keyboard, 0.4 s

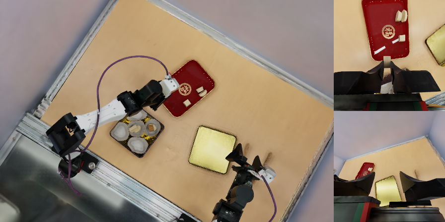R 293 1250 29, 46 20 86, 79 34 -50, 81. L -24 1395 259, 57 75 32, 56 -7 -82, 20. Camera 1485, 0 99 14, 100 0 0

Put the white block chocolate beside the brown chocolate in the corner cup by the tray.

L> a38 r1 s21 k2 q10 l1 x12
